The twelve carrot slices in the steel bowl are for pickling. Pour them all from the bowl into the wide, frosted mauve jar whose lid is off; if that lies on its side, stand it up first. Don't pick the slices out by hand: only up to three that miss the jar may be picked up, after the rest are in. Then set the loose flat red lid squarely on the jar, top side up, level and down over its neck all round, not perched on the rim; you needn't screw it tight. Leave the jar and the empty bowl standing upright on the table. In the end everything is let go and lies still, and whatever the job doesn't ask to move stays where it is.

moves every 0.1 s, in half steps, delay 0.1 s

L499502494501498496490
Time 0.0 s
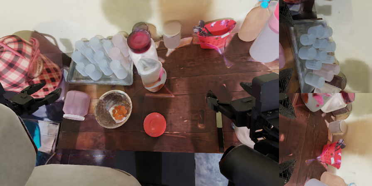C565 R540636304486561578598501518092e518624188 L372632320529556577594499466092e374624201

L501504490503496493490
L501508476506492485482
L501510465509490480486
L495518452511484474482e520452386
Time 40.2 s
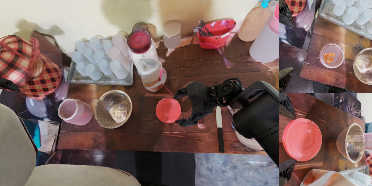C565 R493663290426567501502500600091e568594212 L349619296517599504526499403092e315556214

R454412458502502498500
R452406458
R451406454500500500500e520458481
R450408459500502500500e512472486
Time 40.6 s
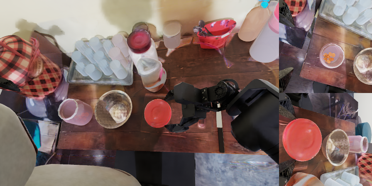C565 R484645283426567503504500600091e573585209 L349619296517599504526499403092e315556214

R448410463
R442434476502502498500
R438458489
R447470493
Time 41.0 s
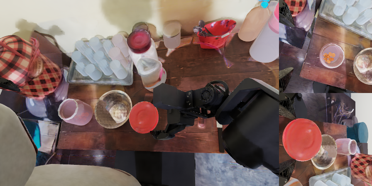C565 R472632277427568504506500600091e573585211 L349619296517599504526499403092e315556214

R444488506502500502500
R435504513
R427506512
R427508514502500502500
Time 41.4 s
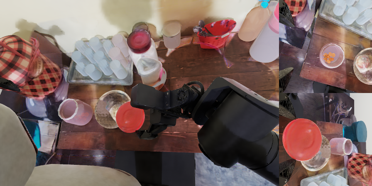C565 R461632279427568505507500600091e566595221 L349619296517599504526499403092e315556214

R428514516
R425516515
R453510509
R453510509500502500500
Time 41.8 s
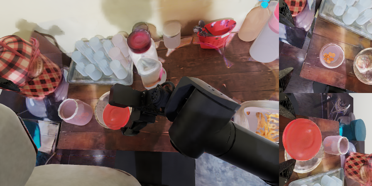C565 R448634281426567506507499600091e556604231 L349619296517599504526499403092e315556214

R444516518
R427516514
R455512510
R455512508
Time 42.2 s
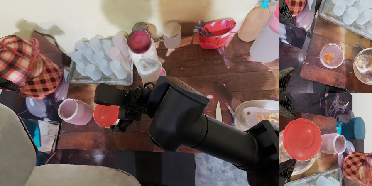C565 R437637284427568507508499600091e547610239 L349619296517599504526499403092e315556214

R444516516500504500500
R428518516
R455514508
R457514510
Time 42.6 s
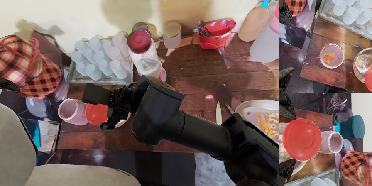C565 R426639287427567508510500600091e537613244 L349619296517599504526499403092e315556214

R444518516500502498500
R433518513
R455512508
R465512509
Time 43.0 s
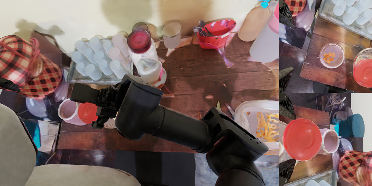C565 R415642290427568508511500599091e528615248 L349619296517599504526499403092e315556214

R465512511500502500500
R467510509
R473508508
R479506507
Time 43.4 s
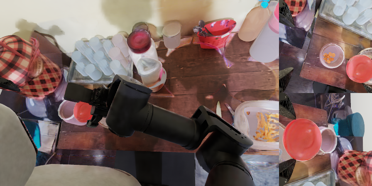C565 R409644291427568508511500599091e523616250 L349619296517599504526499403092e315556214

R482506504502502500500
R486506504
R488506502e496492513
R490506501e498490516
